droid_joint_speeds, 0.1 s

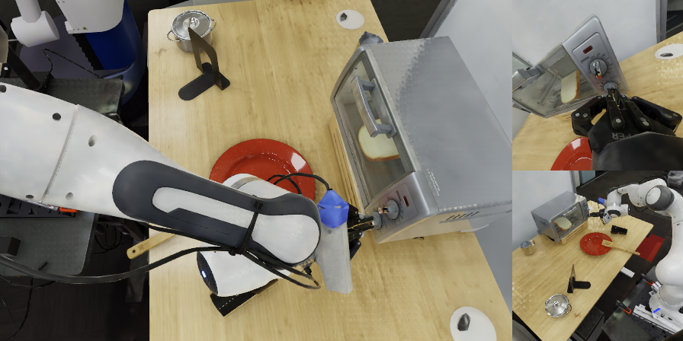R joints -48 56 35 -84 87 154 78, 805 -230 117, 86 33 -38, 10 -85 -51, 12. Camera 580 -418 747, 1 44 -90, 100 -2 0

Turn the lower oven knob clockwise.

[-0.05, -0.04, 0.02, -0.06, 0.12, -0.09, 0.11, 0.41]
